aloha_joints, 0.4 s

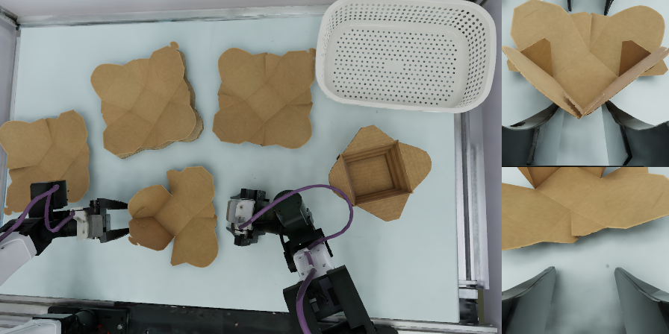R joints 24 113 31 52 -56 -25, 270 -40 18, 10 95 -29, 99 -10 0, 66. L joints 4 97 38 -23 73 80, 256 170 58, 10 -95 -28, -99 -11 1, 41. Camera 295 -193 872, 10 13 -99, 2 -99 -13
[0.062, 1.687, 0.665, -0.403, 1.268, 1.402, 0.47, 0.417, 1.979, 0.535, 0.915, -0.983, -0.440, 0.76]

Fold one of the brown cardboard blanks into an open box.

[0.062, 1.687, 0.665, -0.403, 1.269, 1.405, 0.46, 0.409, 2.011, 0.511, 1.023, -1.004, -0.395, 0.77]
